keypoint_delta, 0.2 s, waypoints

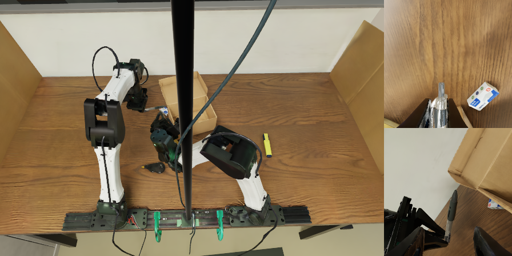R -109 749 549, -13 11 99, 51 86 -3, 41. L -217 799 629, 2 100 9, 12 -9 99, 14. Camera 907, 1 83 55, 100 -1 0

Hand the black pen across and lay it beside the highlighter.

R500500500498496500502504500 L506491488507499495512499507
